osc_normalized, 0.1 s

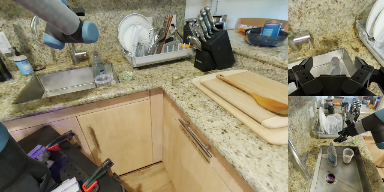R 572 378 355, 65 44 -62, 57 -82 0, 85. Camera 64 -405 509, 66 52 -54, 59 -81 -6

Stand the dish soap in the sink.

[0.000, 0.000, 0.002, 0.000, 0.000, 0.000, -1.00]
